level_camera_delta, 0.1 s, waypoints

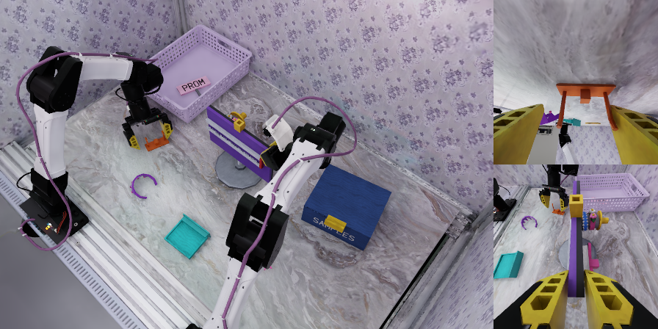R 53 880 642, -59 62 52, 67 1 74, 18. L -294 1025 791, 23 87 -44, 88 1 48, 83. Camera 1057, 0 82 57, 100 1 0

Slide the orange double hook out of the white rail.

R500499501500500500499 L501498497500500499501
